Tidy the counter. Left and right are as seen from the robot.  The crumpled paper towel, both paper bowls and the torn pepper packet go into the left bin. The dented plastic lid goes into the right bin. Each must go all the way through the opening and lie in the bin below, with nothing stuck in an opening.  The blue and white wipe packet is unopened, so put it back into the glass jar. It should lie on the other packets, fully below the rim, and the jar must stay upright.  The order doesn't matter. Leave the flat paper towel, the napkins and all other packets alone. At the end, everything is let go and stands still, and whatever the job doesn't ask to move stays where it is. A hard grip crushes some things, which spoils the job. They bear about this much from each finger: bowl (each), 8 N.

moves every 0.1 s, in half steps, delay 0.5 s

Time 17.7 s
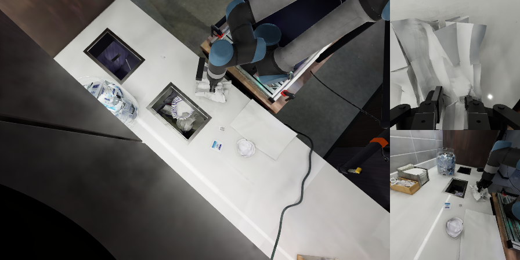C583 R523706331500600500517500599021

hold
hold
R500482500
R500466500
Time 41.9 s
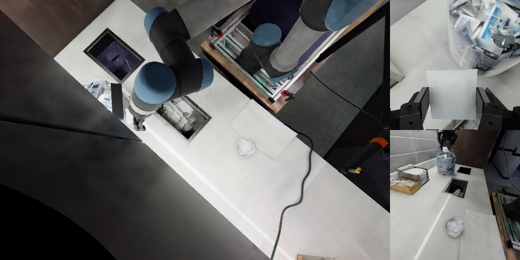C583 R446645281454588495487499599048

R404502527
R432500520
R471498510
R487498506
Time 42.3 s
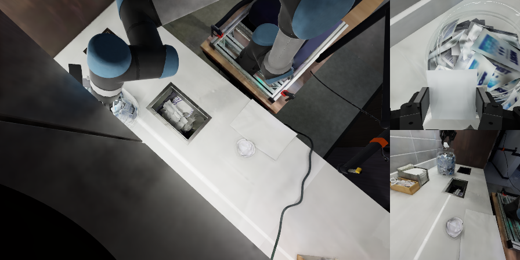C583 R421641290451587492483500599048

hold
hold
hold
hold
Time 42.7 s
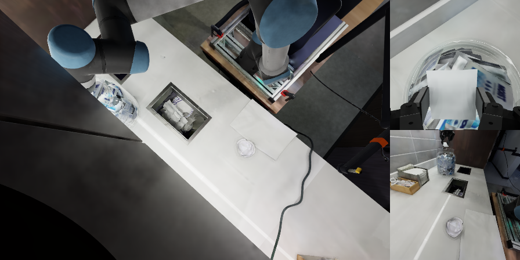C583 R404641294451587492483500599048

R498514510502500496490
R499528520502500490490
R493550522502500482490
R489560515504500478490
R484568506504500475490
R484566501504500475490
R485558498503500479490
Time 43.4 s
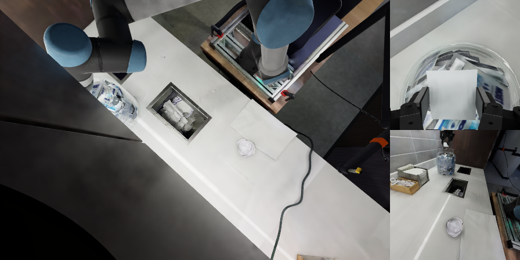C583 R403642296453588492483499598048

R487550498504500483490
R493530498502500490514
R497514500502500496508
R500502500500500500508
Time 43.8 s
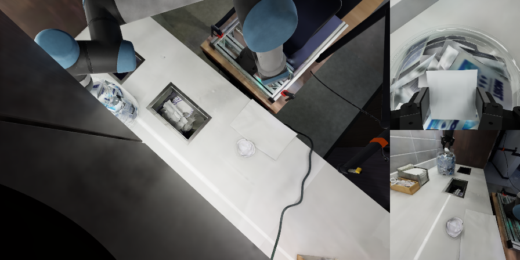C583 R402653298466594494483499598048

hold
hold
hold
hold
